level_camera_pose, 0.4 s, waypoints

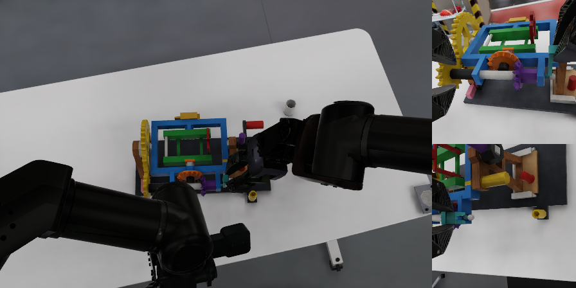R 26 901 276, -49 87 -4, 5 -2 -100, 17. L -110 907 229, -24 72 65, 5 68 -74, 27. Camera 1099, 0 93 37, 100 0 0
R506725319451587496505498400017 L472727307476572565505568426027

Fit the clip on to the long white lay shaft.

R505727319451587495504497400003 L472727307476572565504568426028
